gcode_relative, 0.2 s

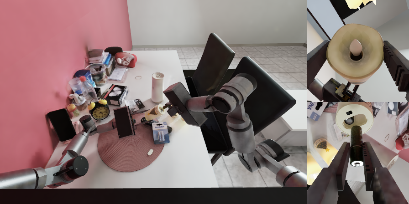R 556 -70 238, 64 30 -70, 45 60 66, 13. L 594 26 120, 22 -97 14, 85 26 47, 52. Base. Camera 143 -2 674, 71 0 -71, 0 -100 -1

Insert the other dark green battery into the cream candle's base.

T1 G91 G1 X1.1 Y1.0 Z2.5 A0.0 B-0.3 C0.3 S0.0
T2 G91 G1 X0.0 Y0.0 Z0.0 A0.0 B0.0 C0.0 S11.0
